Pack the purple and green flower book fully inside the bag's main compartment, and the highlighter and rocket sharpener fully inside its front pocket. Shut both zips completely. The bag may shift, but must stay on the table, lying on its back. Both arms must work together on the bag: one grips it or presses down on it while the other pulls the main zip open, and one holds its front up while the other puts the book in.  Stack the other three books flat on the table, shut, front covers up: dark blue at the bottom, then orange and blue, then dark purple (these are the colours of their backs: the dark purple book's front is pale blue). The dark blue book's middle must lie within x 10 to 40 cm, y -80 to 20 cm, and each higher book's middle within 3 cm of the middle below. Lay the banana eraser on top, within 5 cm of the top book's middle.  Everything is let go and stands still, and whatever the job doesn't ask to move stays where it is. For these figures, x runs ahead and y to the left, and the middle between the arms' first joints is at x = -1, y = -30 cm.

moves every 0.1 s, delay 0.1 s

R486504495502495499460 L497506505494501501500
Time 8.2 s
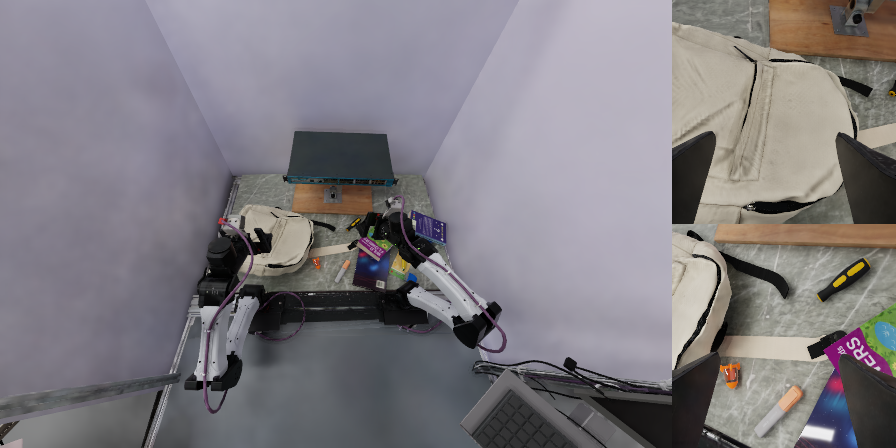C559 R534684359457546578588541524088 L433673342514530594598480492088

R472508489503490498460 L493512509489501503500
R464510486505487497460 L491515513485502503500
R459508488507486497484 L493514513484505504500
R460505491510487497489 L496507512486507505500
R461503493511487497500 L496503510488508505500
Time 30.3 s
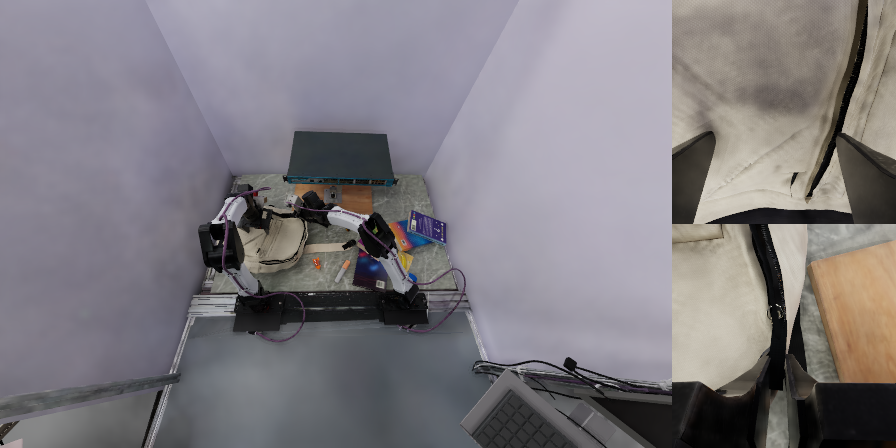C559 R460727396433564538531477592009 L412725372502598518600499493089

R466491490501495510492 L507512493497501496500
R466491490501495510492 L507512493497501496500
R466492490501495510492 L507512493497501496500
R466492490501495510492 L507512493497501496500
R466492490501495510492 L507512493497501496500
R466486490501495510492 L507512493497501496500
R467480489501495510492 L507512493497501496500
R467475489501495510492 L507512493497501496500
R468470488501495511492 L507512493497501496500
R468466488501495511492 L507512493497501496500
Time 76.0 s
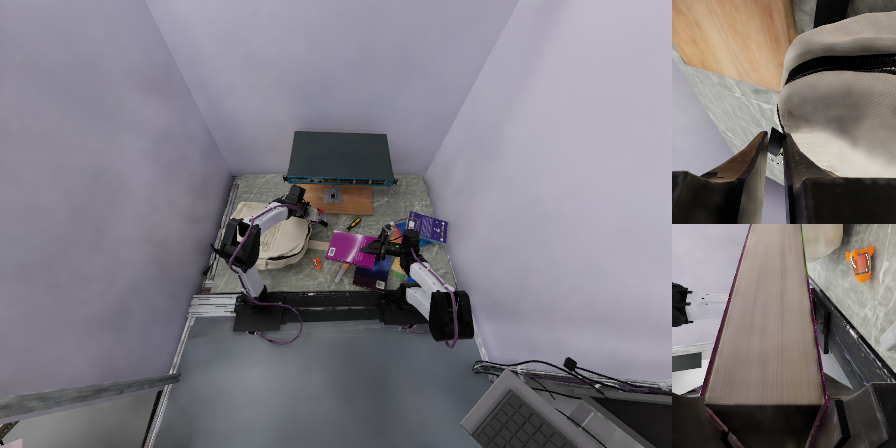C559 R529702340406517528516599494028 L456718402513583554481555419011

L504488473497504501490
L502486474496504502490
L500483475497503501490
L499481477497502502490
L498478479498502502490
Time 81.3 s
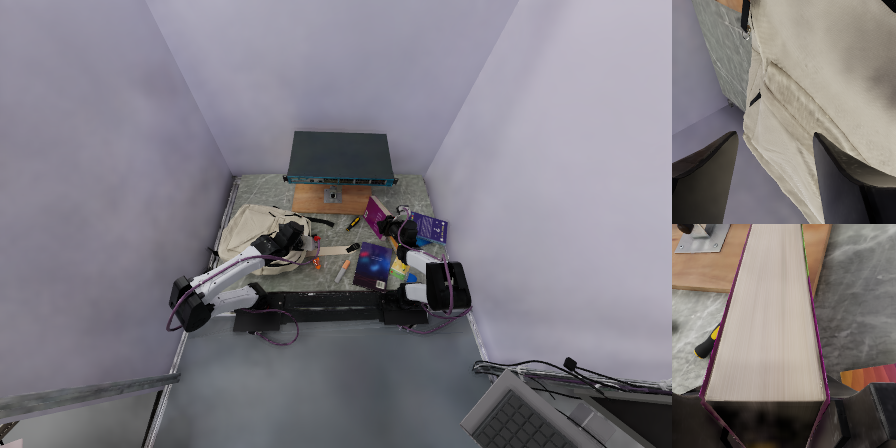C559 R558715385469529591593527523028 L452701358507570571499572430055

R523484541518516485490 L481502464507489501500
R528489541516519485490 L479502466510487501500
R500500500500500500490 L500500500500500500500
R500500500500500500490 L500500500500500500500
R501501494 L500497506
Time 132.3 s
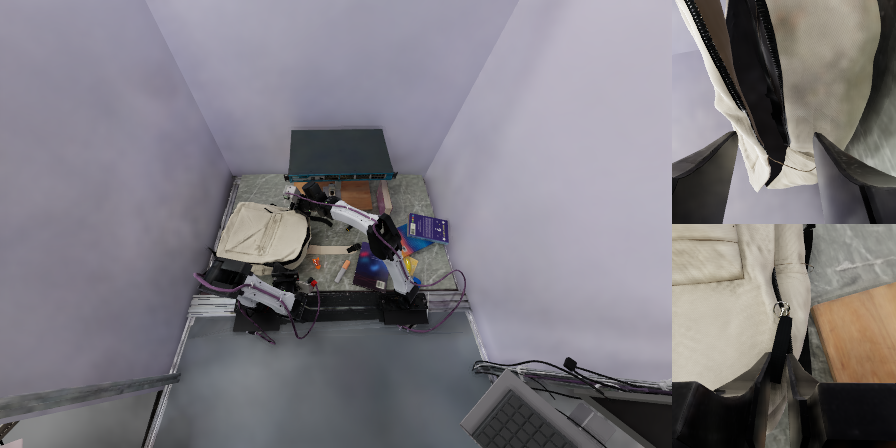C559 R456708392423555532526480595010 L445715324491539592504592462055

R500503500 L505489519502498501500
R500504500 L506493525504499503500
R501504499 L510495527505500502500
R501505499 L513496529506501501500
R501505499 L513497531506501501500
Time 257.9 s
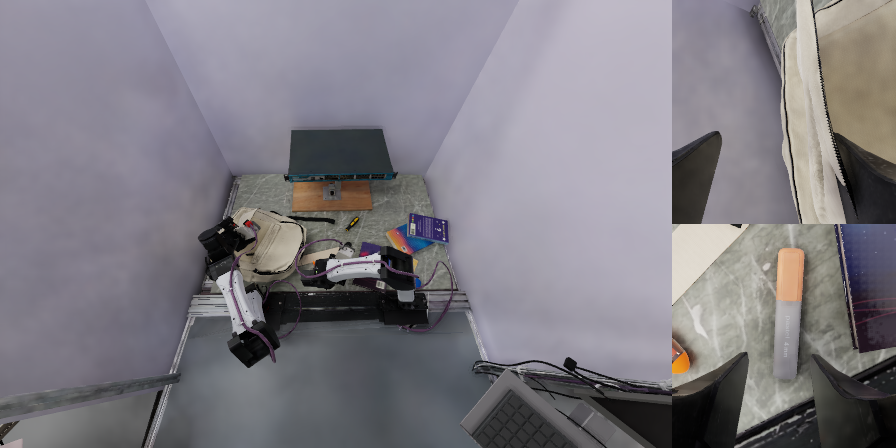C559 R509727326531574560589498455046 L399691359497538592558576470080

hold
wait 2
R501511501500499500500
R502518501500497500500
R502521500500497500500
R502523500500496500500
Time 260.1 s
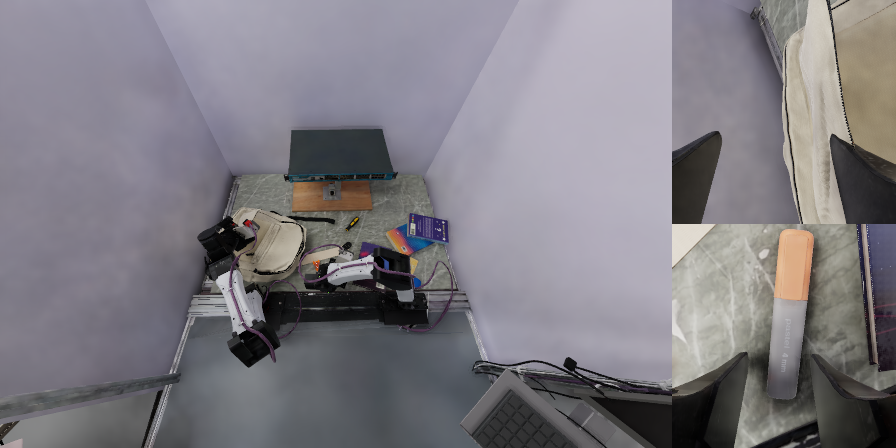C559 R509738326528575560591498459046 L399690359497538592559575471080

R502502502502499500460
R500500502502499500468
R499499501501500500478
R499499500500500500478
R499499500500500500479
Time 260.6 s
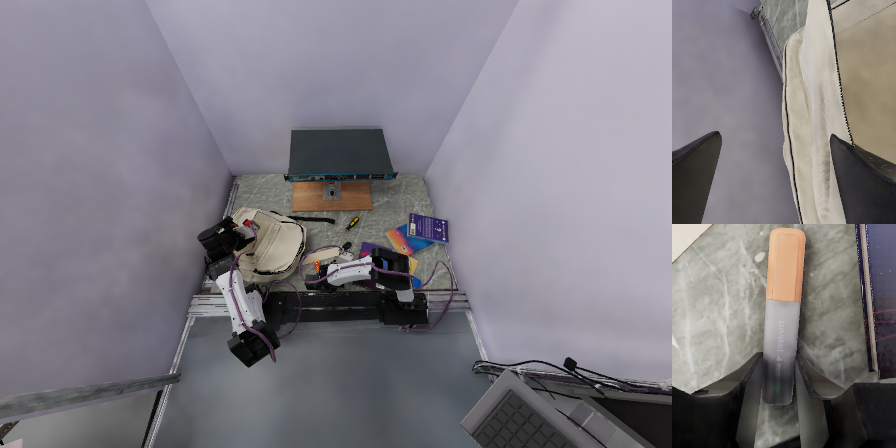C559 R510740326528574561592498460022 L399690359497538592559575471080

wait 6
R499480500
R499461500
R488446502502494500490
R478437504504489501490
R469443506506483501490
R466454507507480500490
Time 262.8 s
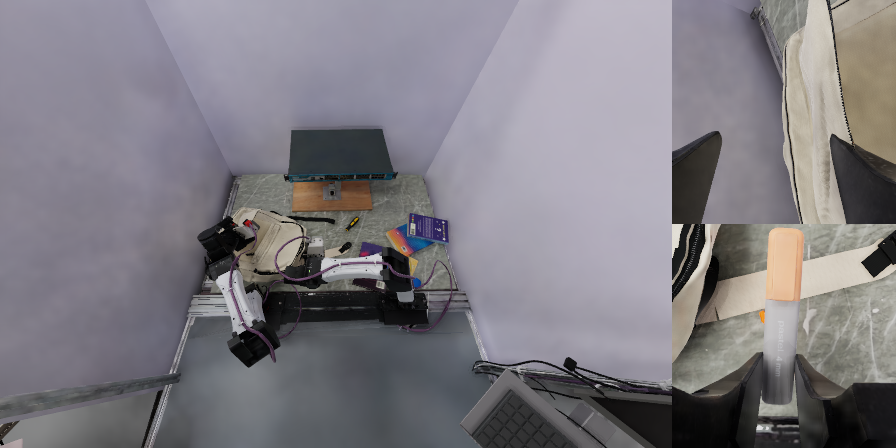C559 R483713332497565576600496507022 L399690359497538592559575471080

R456478511507481505490
R454479513507479506490
R451480517507475507490
R450482518507473508490
R454486521506472508490
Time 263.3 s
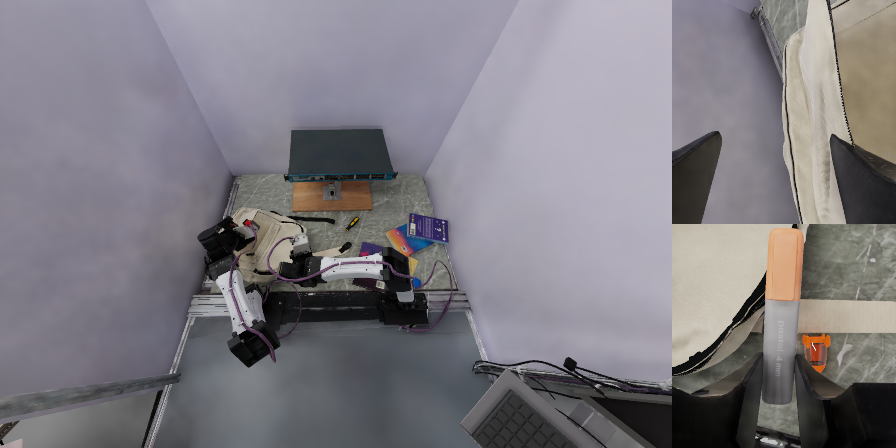C559 R469709334478559577595494532022 L399690359497538592559575471080

R455485520505471510490
R454482520504470512490
R454479519504469514490
R454477519504468515490
R455478518504467516490
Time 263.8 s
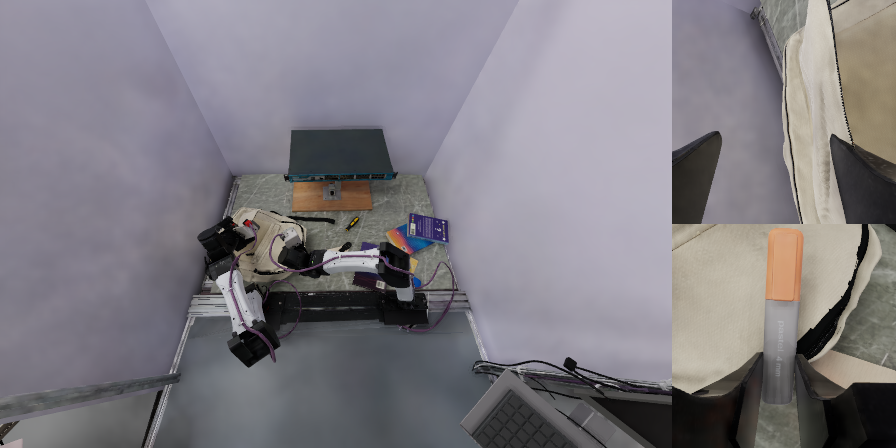C559 R459712343456557569581492558022 L399690359497538592559575471080

R456479517505467516490
R456482516505466516490
R464484509504473514490
R466488507504474512490
R469487505504476512490
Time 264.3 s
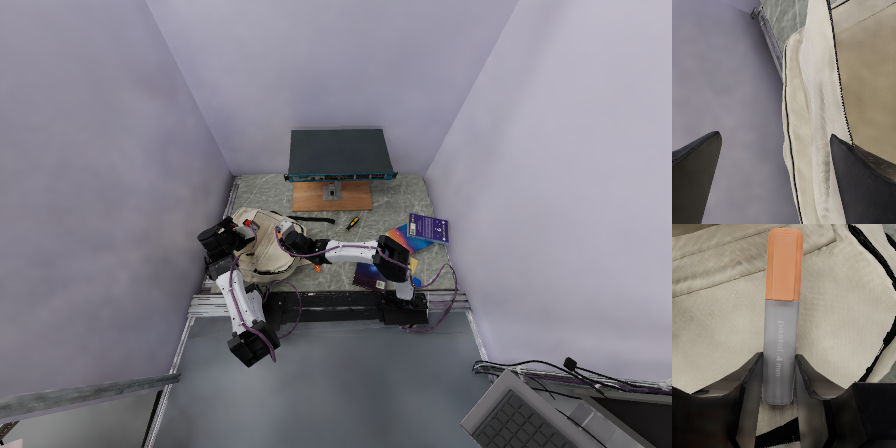C559 R450712351434553554562497579022 L399690359497538592559575471080

R469485506504477513490
R473481504503482513490
R475477506503484513490
R474472505504485514490
R473469506504485515490
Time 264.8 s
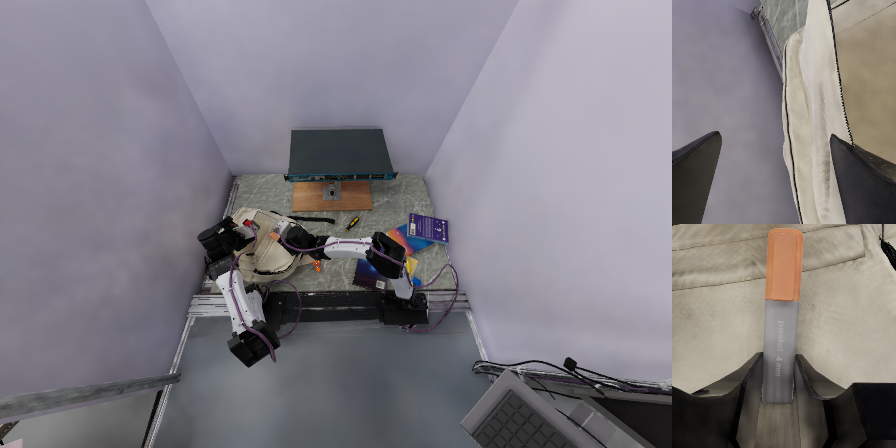C559 R447717353426553541547497588022 L399690359497538592559575471080

R473469508504485515490
R474469508504486514490
R474468508504486514490
R476468506504488514490
R479468503504490514490
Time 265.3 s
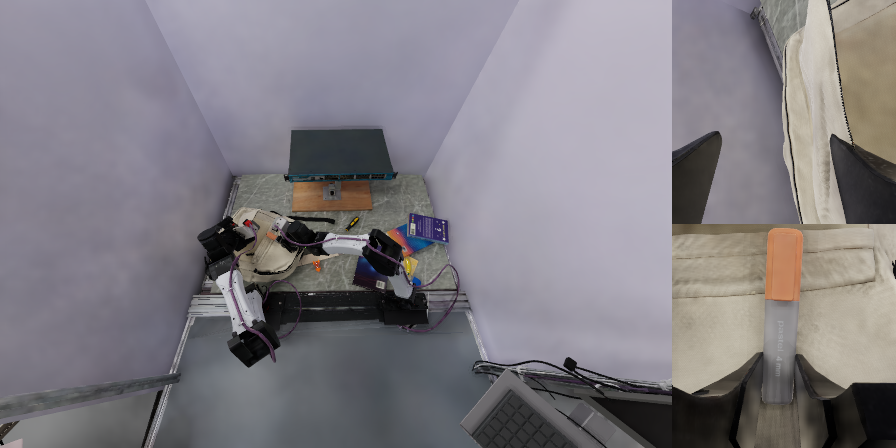C559 R443718355421551533538499593022 L399690359497538592559575471080

R482469502504492513490
R483468502504493513490
R483469503503494513490
R484469503503495513490
R485471504503496512490
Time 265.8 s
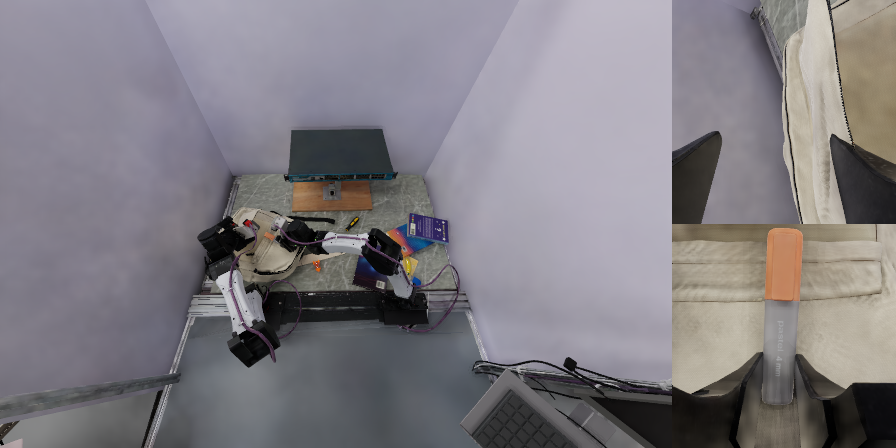C559 R442716355418549529533499594022 L399690359497538592559575471080

R488475503503497510490
R491482502502498507490
R495489500502499504490
R498494500
hold
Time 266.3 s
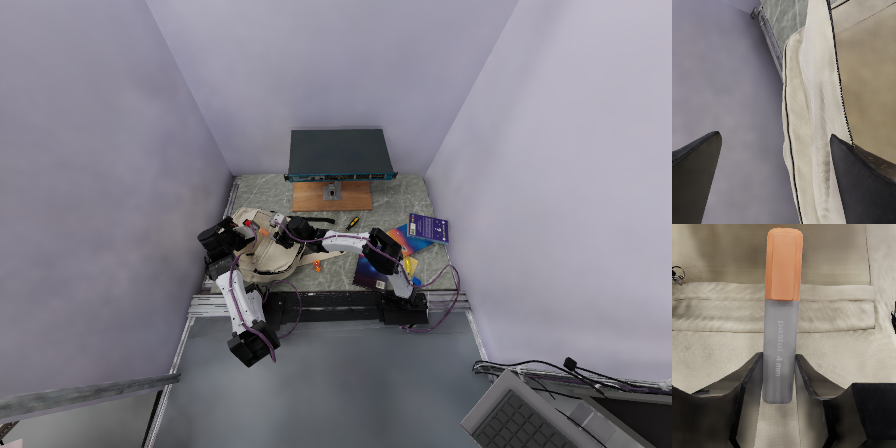C559 R438710356413540527530500595022 L399690359497538592559575471080

hold
hold
hold
hold
hold
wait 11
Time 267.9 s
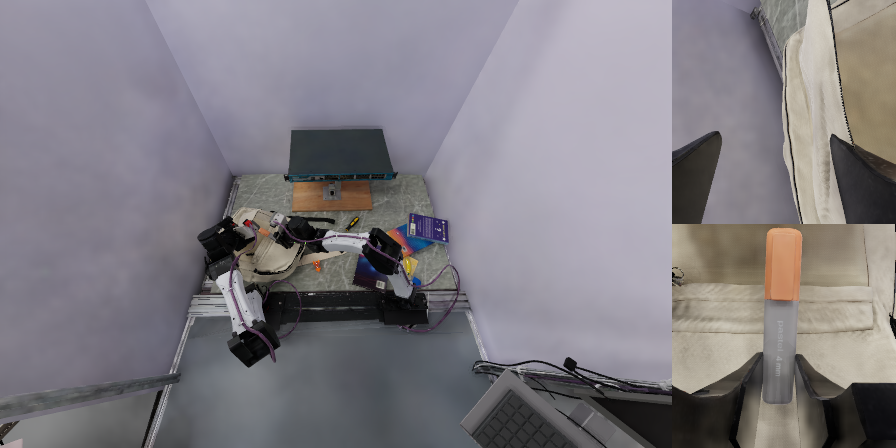C559 R438710356413540528530500595022 L399690359497538592559575471080

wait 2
R486504503 L498499500
R473509506 L495497500
R471510507 L496497500
R466523507 L494495500
R465535503497500496490 L494491500
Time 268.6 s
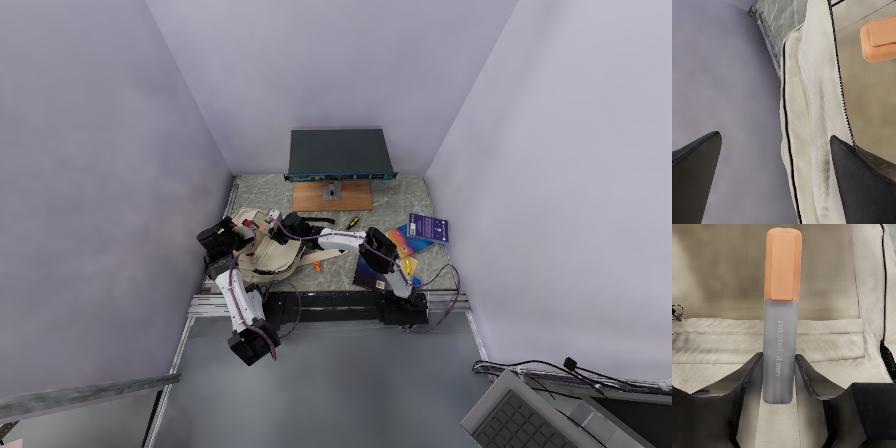C559 R432707359412537529531499595022 L399691359498539592560574470080

R469531501497499496490 L494491500
R468530500497499496490 L495490500
R470528500497499496490 L497490500
R463524504498500498490 L497490500
R462528505498500497490 L497491500
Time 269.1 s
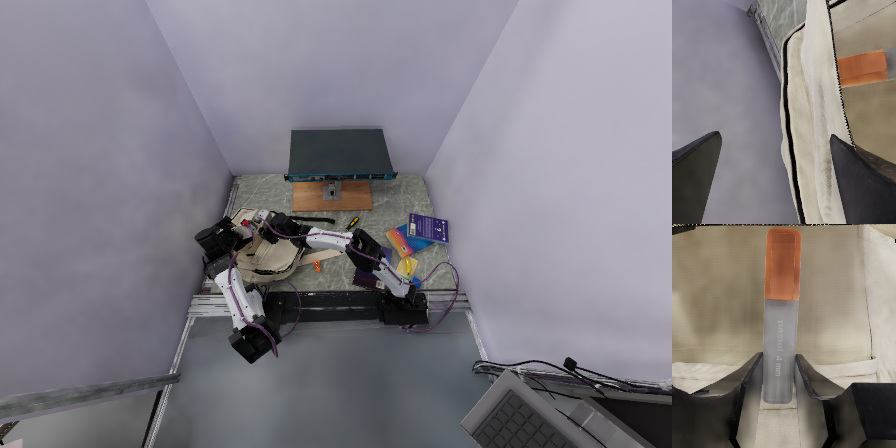C559 R420711363412537529531498595022 L398691359498539592560574470080

R463534504497500496490 L497491500
R463534504497500496490 L498492500
R474528499497499497490 L500496500
R486522494497499498490
R495515490497499498490 L501502499
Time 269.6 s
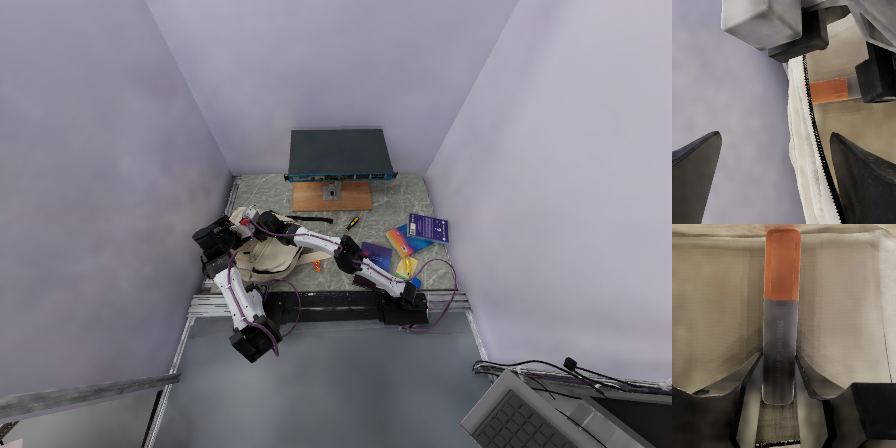C559 R407718367413539530531498595022 L397688359497537593558576471080

R496508491
R496508491497499499525
R496508491498499499525
R496508492498499500523
R497512494
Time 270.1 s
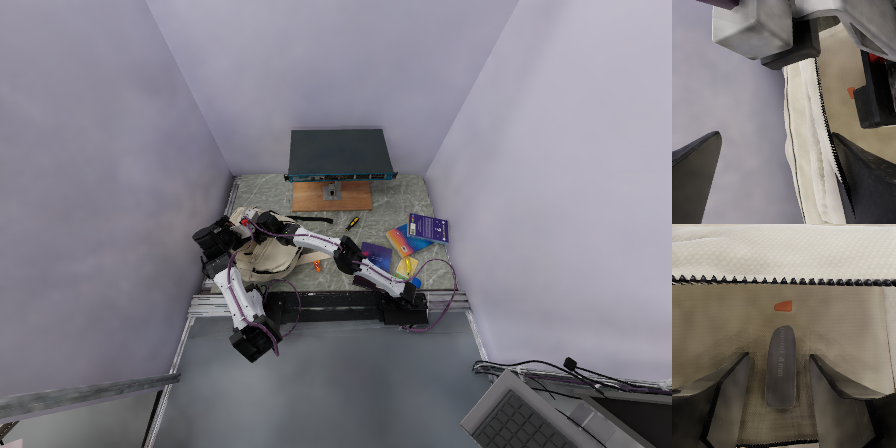C559 R406717366413539529531498595044 L397689359498538592559575470080

R499513498
R501513502
R501511503
R501506503
R501502503
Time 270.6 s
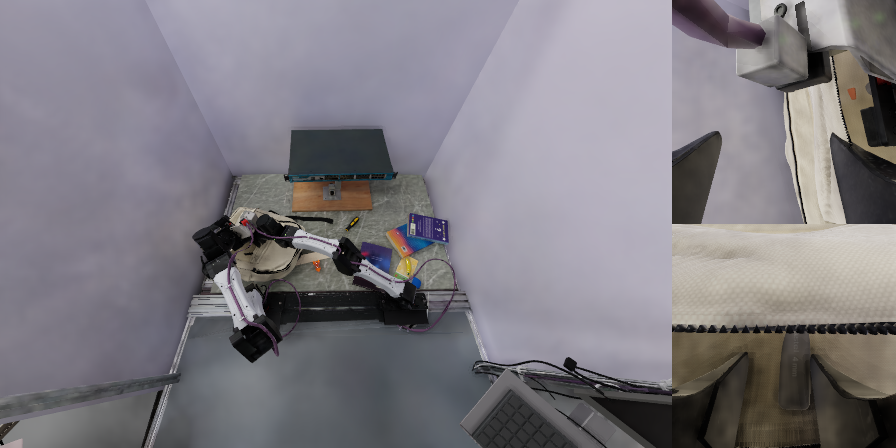C559 R406720364413540528530499595045 L397689359498538592559575470080

R501502503
R501503503
R514498499
R527494495
R540485490
R543461491
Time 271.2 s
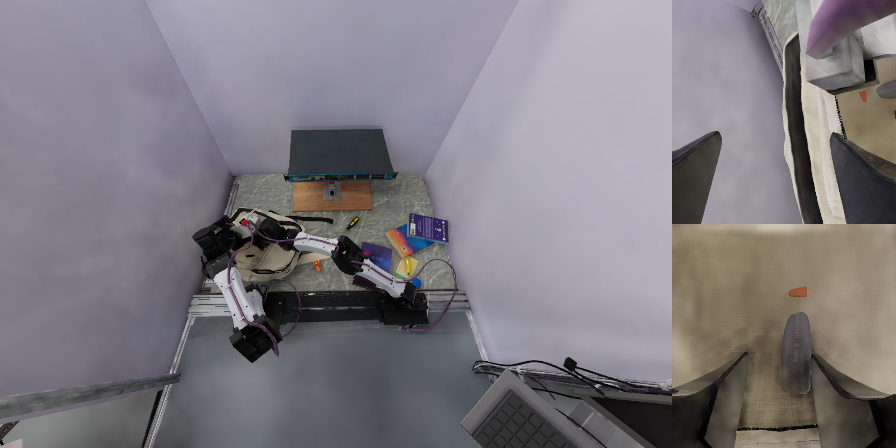C559 R410726363413541528530500595045 L397689359498539592559575470080

R546461492 L499498500
R547469492 L499498500
R541477493 L499498500
R538470491
R535457490503499505500
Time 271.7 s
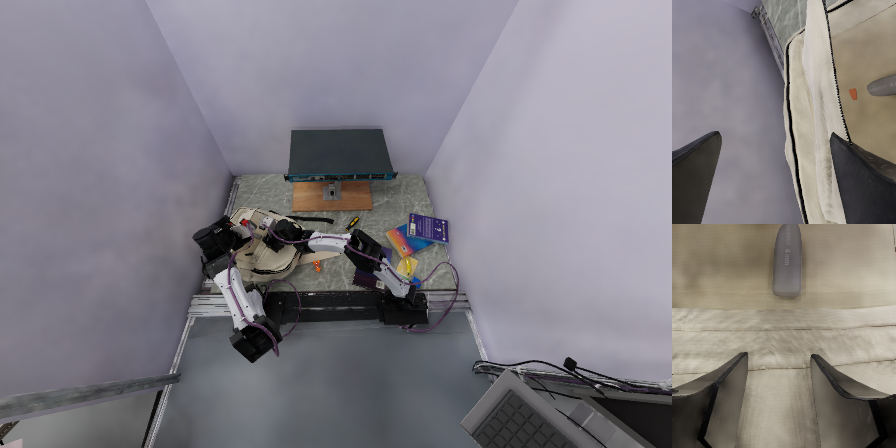C559 R428723359416546528531500595045 L397689359498538592559575470080

R539449488503499506500
R526449493504499507500
R528454494503502505515
R531461493502505503515
R541470489500507499510
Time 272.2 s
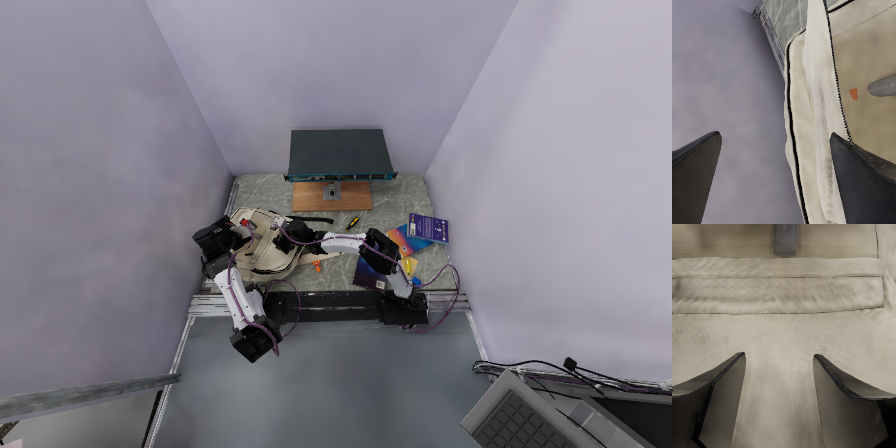C559 R440716355415545528532501595055 L397689359498538592559575470080

R545469489498513497500
R546469491497518494500
R535475494498516495500
R537483490496517492500
R542491487495519490500
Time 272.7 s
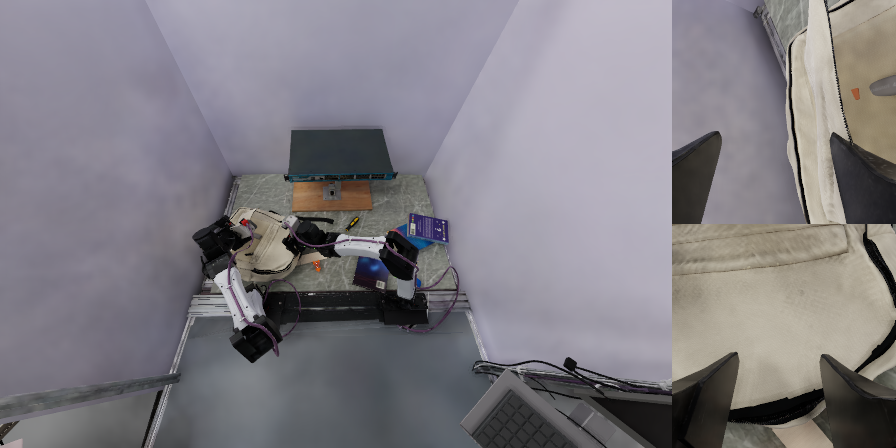C559 R454709352423550539546501589060 L397689359498538592559575471080

R548497485493522487500
R549496484493524488500
R544497485493526490500
R543503486492527490500
R540509486492528490500
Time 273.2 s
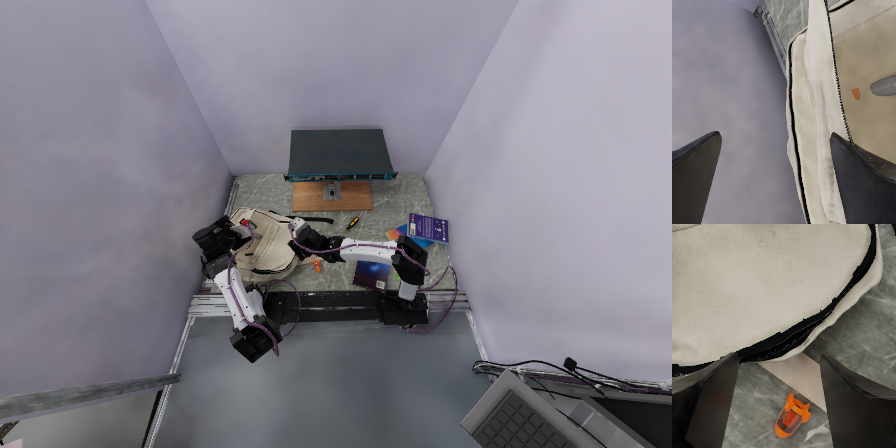C559 R466711347440562551566501576060 L397689359498538592559575471080

R537510487492529491500
R533509487493529492500
R529509488494530493500
R525510490494530494500
R524514490494529493500
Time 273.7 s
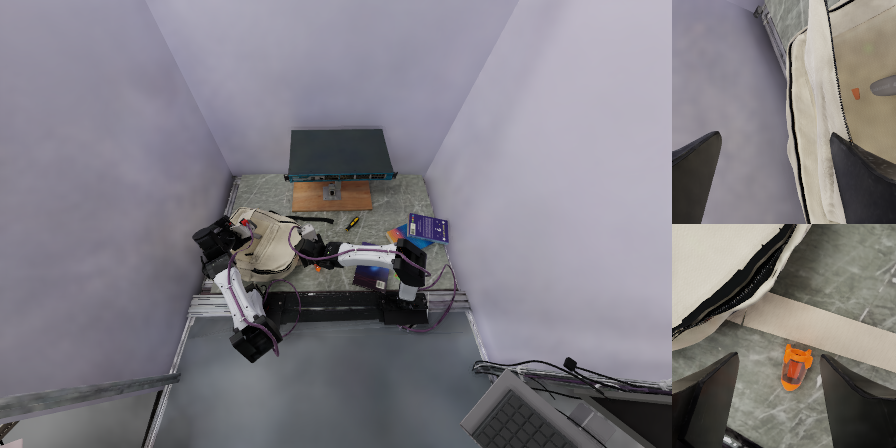C559 R476717342463572558586502552060 L397689359498538592559575471080

R522510493496522493500
R519508495499516494500
R516505496501511496500
R512504497502508496500
R512506497502506496500
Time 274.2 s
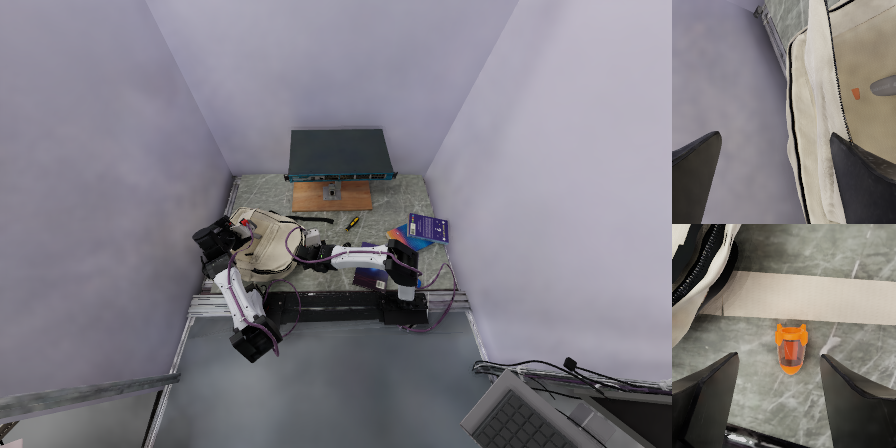C559 R479723339478577560595502532060 L397689359498538592559575471080

R513508497502505494500
R514509497502504494500
R515510497502504493500
R516511497502504493500
R514508497502503493500
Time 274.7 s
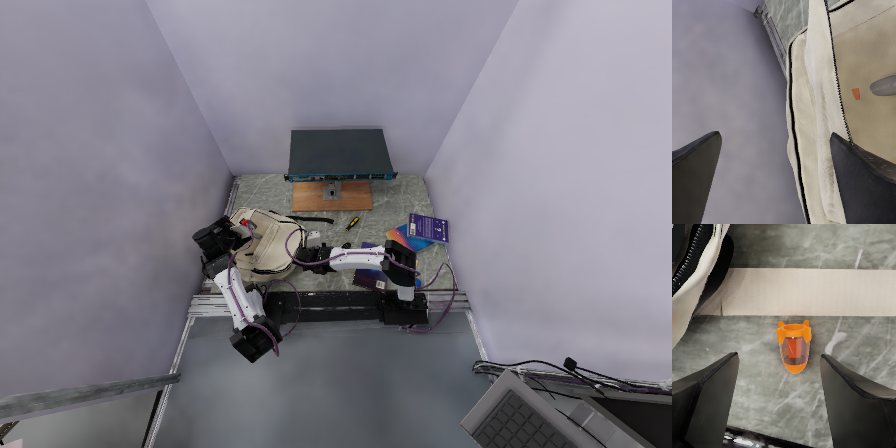C559 R480726338480577560596503527060 L397689359498538592559575471080

R514505498502502493500
R513502499502501494500
R514501499503501494500
R514501500503501494500
R513500500503501494500
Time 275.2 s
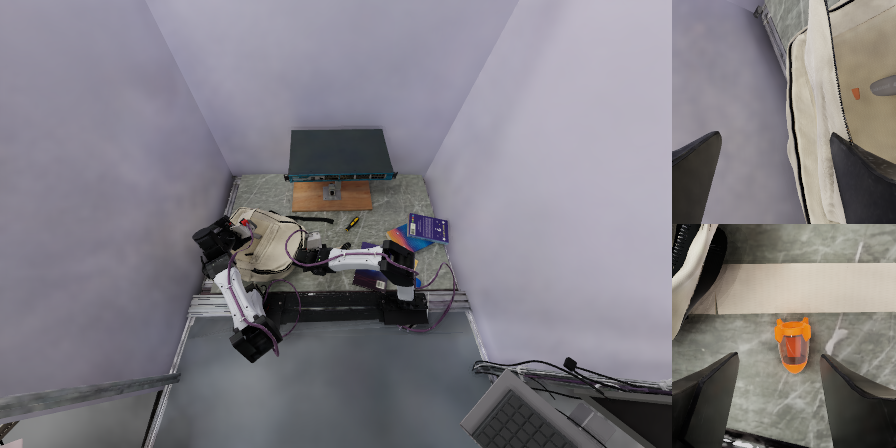C559 R480727337482578560597503526060 L397689359498538592559575471080

R511499500502501495500
R509499500502500496500
R506498500501500497500
R503498500
R501498500
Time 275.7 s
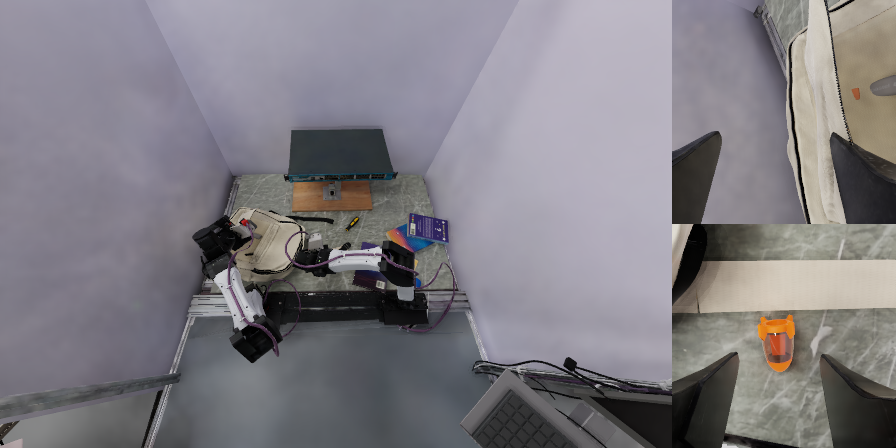C559 R483728337486577562597497525060 L397689359498538592559575471080

R499497500
R498497500
R497497500
R497497500
R497497500
R497497500
R497497500
R498497500
R498497500
R498498500
R498497500
R498498500
R498498500
R498498500
R498498500
R496508501500498501500
R495515502500497501500
R495518502500496501500
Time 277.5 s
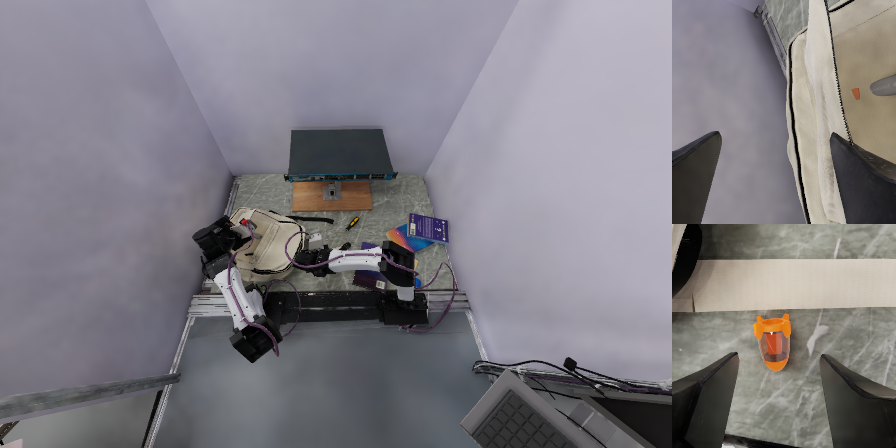C559 R483728337486577562597497525060 L397688359498538592559575471080

R499525501499496499500
R503529500499496497500
R503530500498496497500
R503531500498497496500
R504530500497497496500
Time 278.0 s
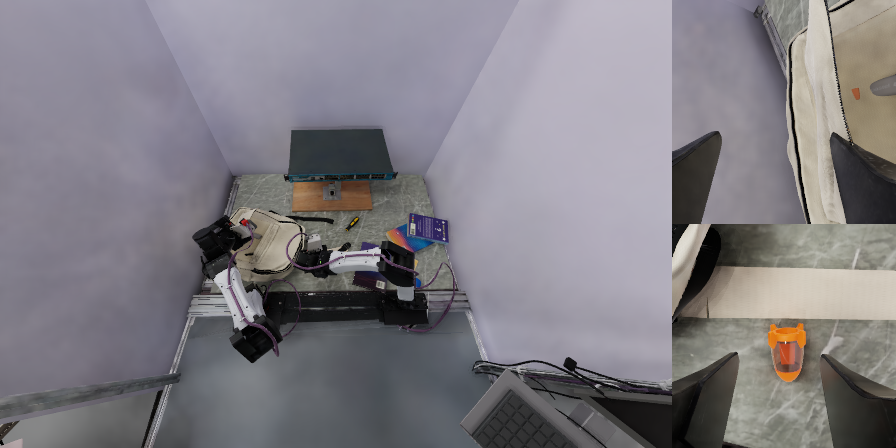C559 R481730338481575563596500529060 L397688359498538592559575471080

R506531500497498495500
R508532500497499495500
R508532499497499495500
R509532499497499495500
R509529499497499494500
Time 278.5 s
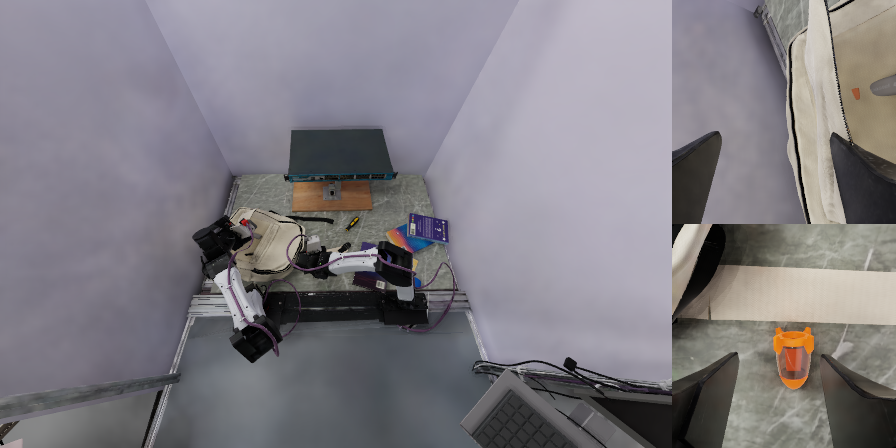C559 R479733338479575563595501530060 L397688359498538592559575471080

R509525500497499495500
R509523500497499495500
R509522500498500495500
R509523499497500494500
R509521499498500495500
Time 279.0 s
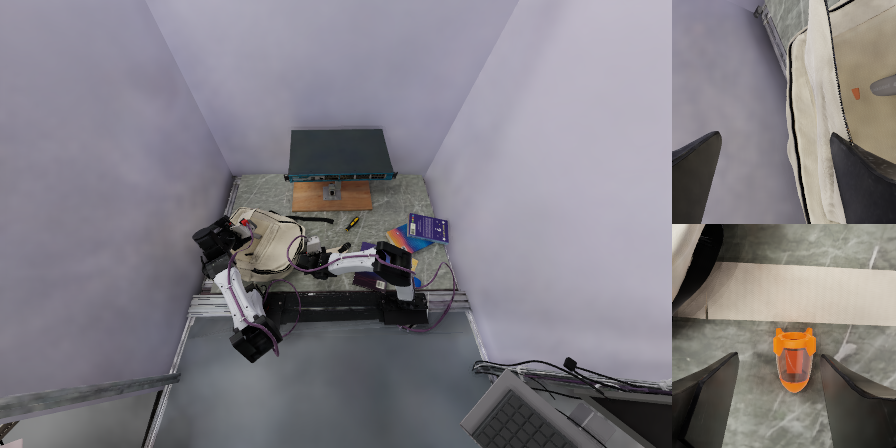C559 R480735338479575562595501531060 L397688359498538592559575471080

R507514499498500496460
R504505500499500499460
R499498502500500501460
R499497502500500500474
R499498501500500500474
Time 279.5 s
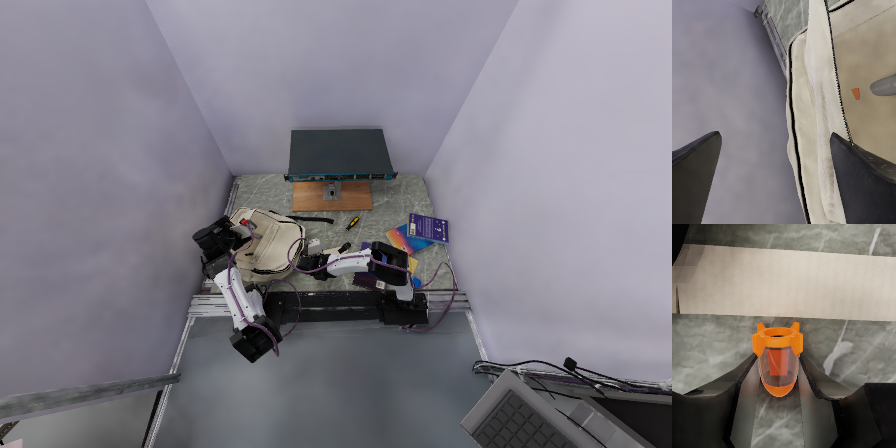C559 R482740337482578561595497531027 L397688359498538592559575471080

R499498500500500500474
R499498500
R499498500
R499498500
R499498500
R499498500
R499498500
R499498500
R499498500
R499498500
R498498500
R498498500
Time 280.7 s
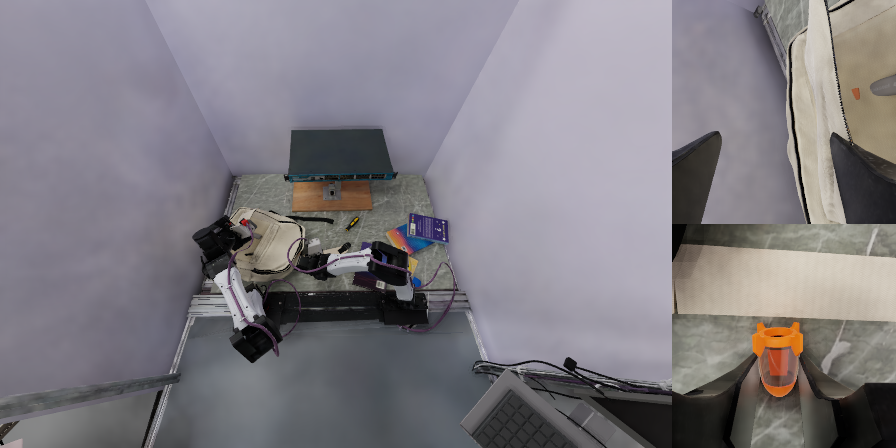C559 R482740337483578560595496531027 L397688359498538592559575471080

R498499501
R499499500
R499480500
R499461500
R492444501503495503490
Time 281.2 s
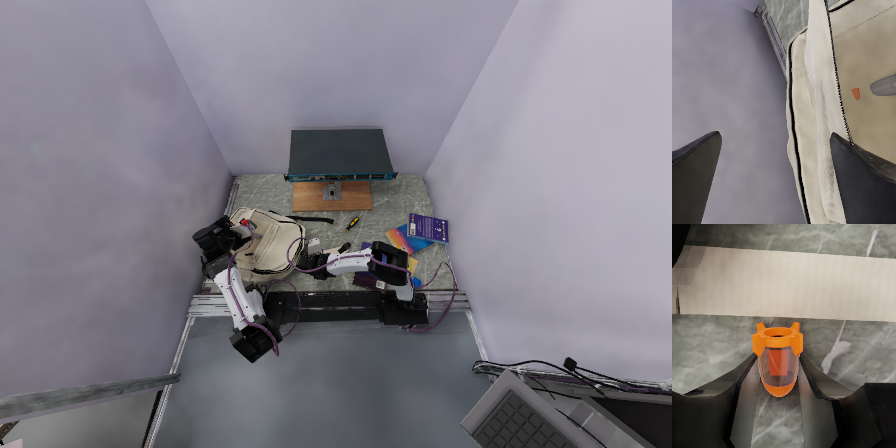C559 R482739337483578560595496531027 L397689359498538592559575471080

R486433502506490505490
R481437502509483507490
R476446503511479507490
R472457503512477506490
R466460504513475508490
